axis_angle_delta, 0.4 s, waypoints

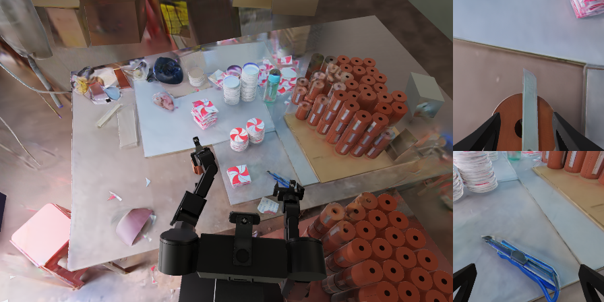R 438 -241 101, 93 -2 -37, -2 -100 0, 99. L 561 223 129, 55 33 -77, 50 -87 -1, 49. Camera -179 50 1384, 53 2 -85, 6 -100 2

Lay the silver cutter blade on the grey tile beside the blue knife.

left position: 0.7 0.1 -2.2; rotation: 0.09 -0.99 0.09 0.4; gripper: 3.5
